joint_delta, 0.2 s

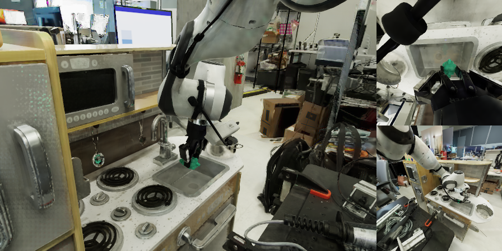R joints 15 70 -31 -87 63 152 -51, 678 -170 124, 19 -5 -98, -1 100 -6, 37. Camera 235 408 533, 58 -73 -36, -77 -64 4

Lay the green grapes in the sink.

R468583510594502502525463
